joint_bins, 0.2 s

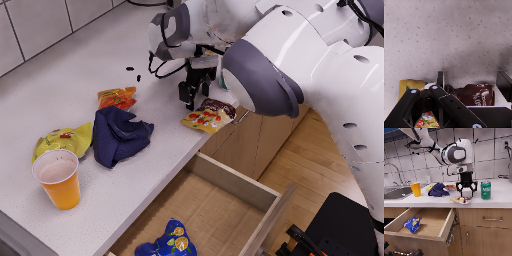R joints 9 39 -37 -101 30 130 134, 602 -265 197, 1 1 -100, 3 -100 -1, 69. Camera 93 427 949, 43 -56 -71, -79 -61 0

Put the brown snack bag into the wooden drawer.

127 123 127 130 127 123 125 200
